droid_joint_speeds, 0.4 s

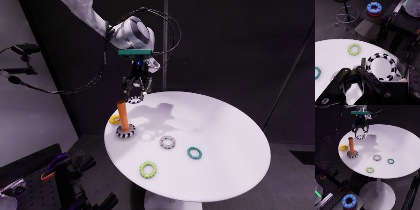R joints 8 29 0 -91 -18 78 -19, 501 -16 232, -59 -40 -70, -53 85 -4, 60. Camera 254 -418 454, 60 63 -48, 72 -69 -1

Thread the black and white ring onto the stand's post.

[0.11, 0.01, 0.07, 0.06, 0.10, -0.10, 0.17, 0.76]
